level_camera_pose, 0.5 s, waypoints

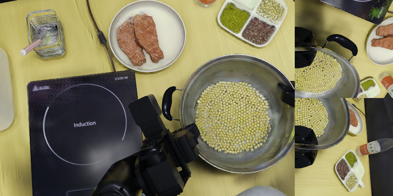R 323 892 236, -49 64 59, 86 25 43, 8. L 93 896 132, 27 86 43, 86 -42 30, 7. Camera 1025, 0 97 23, 100 0 0
R581723309451564559586525543008 L523724283527586543586458530007

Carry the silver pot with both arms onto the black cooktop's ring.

R572723310451565558586525545000 L515724282526586545584457533000
